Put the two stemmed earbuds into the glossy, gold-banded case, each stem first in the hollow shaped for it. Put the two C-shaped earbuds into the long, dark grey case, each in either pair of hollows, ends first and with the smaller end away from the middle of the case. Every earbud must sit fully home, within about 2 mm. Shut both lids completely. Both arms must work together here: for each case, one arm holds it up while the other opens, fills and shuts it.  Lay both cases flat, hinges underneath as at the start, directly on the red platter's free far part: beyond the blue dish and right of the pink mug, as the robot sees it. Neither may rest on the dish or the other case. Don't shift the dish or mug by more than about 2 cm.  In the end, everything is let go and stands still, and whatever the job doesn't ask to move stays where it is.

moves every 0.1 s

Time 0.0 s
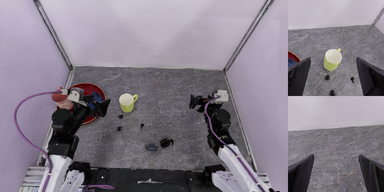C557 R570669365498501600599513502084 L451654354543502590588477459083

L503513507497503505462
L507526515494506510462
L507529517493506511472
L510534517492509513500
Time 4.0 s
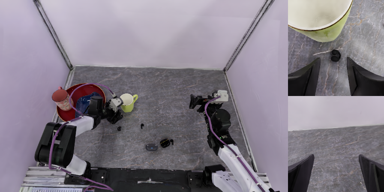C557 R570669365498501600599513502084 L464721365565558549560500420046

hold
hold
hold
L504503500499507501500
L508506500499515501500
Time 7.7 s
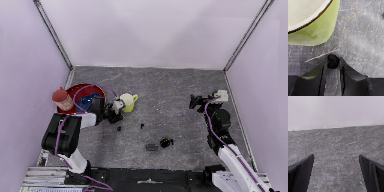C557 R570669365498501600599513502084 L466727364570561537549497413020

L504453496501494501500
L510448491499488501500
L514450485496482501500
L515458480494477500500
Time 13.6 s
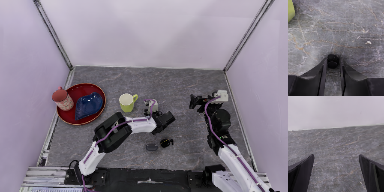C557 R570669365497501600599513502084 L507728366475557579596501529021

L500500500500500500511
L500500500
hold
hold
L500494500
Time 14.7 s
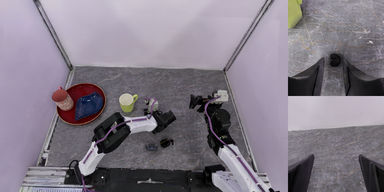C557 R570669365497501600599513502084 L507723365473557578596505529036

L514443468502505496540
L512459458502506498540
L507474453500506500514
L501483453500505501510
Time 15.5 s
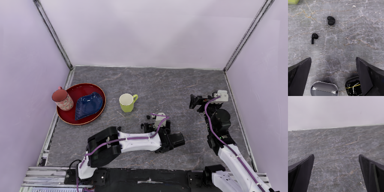C557 R570669365497501600599513502084 L514713339485555582599504515082

L491478456503505499500
L490478456503505499500
L487479457503506499500
L485489462504506499500
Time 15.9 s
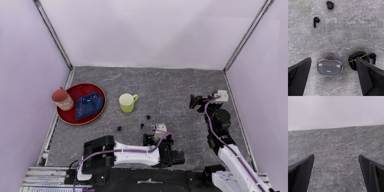C557 R570669365497501600599513502084 L513710322494553584600502506082

L484496470504505499500
L485502479503504499500
L490499489502502499500
L495499498502500497500
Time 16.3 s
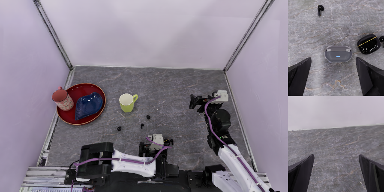C557 R570669365497501600599513502084 L509714315497552586600506500082

L500497503502499496500
L500500505502499496500
L500501505501499497500
L499503505
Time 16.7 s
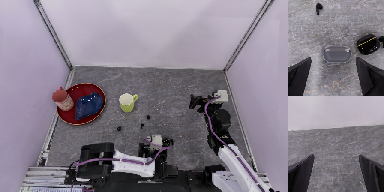C557 R570669365497501600599513502084 L509715315499551586600503500082

L499503506
L498504506
L497506507
L497504506
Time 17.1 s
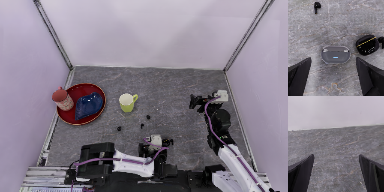C557 R570669365497501600599513502084 L509717315500551586600500501082

L497503506
L496501505500500503500
L495500504500500503500
L495500504500500504500
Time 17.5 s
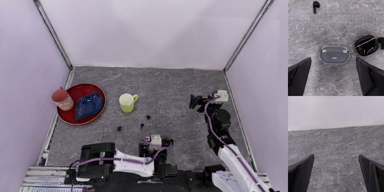C557 R570669365497501600599513502084 L510718316500551586600499501082

L495499504500500504500
L495499504500500504500
L497499502
L498499501
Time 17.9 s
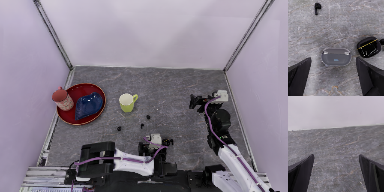C557 R570669365497501600599513502084 L509718317499551586600500501082

hold
hold
hold
hold
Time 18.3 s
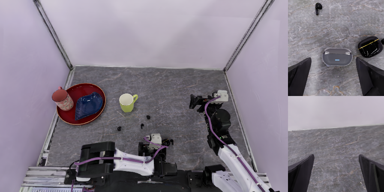C557 R570669365497501600599513502084 L509718317498551586600502501082

hold
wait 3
L503502502501501499500
L505505503501502499500
L506508505501504499500
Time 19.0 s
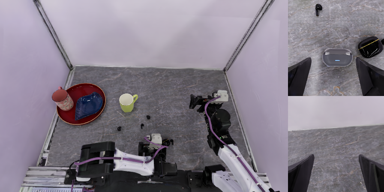C557 R570669365497501600599513502084 L509718317499550586600503500082

L505511506500504499500
L503511504500503500500
L504506502
L504504500
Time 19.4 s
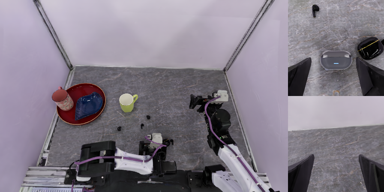C557 R570669365497501600599513502084 L510719318501550587600503497082

L502504500
L501507500
L501509500
L500511500
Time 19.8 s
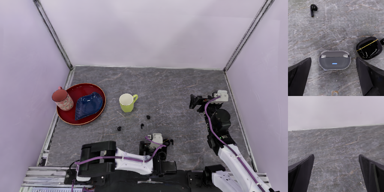C557 R570669365497501600599513502084 L510720318501550587600503497082

L499512500
L499513501
L499512501
L499513501
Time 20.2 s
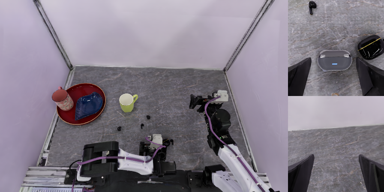C557 R570669365497501600599513502084 L510723319501550587600503497082

L500512501
L499511500
L500511500
L499511500
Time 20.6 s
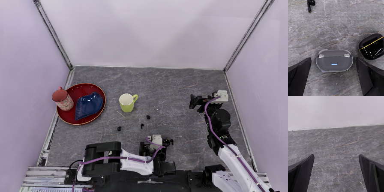C557 R570669365497501600599513502084 L510726319501550587600503497082

L499511501
L499508501
L499506501
L500504500
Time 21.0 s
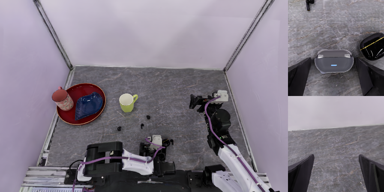C557 R570669365497501600599513502084 L510727319501550587600503497082

L499504500
L498504500
L498503499
L498503499
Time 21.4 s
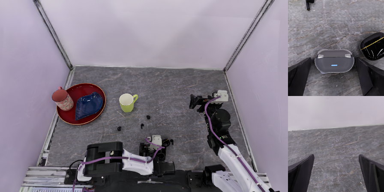C557 R570669365497501600599513502084 L510728319501550587600503497082

hold
L500501500499500499463
L500501499499500499463
L499501499499500500472
